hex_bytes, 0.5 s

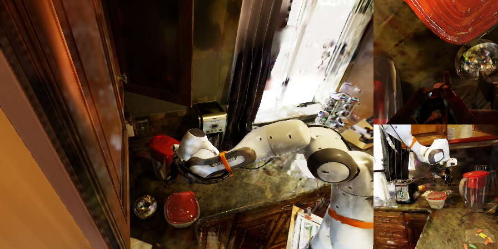R -92 745 582, -41 91 -2, -48 -23 -85, 39. Camera 922, 0 56 83, 100 0 0

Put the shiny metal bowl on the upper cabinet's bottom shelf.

769806C0A83F7286B0930
